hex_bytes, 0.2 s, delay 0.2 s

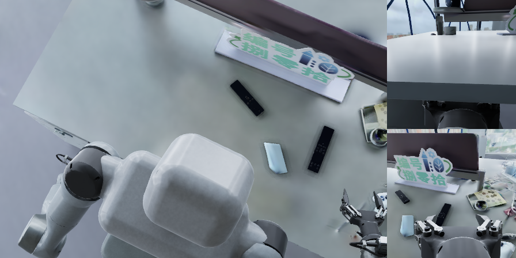R 498 1452 123, 5 57 82, 100 3 -8, 89. L -306 1757 410, 40 29 87, 91 0 -42, 82. Camera 1671, 0 98 21, 100 0 0

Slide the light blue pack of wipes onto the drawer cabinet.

80080080080080080000077A8095E17F07C67EF02D
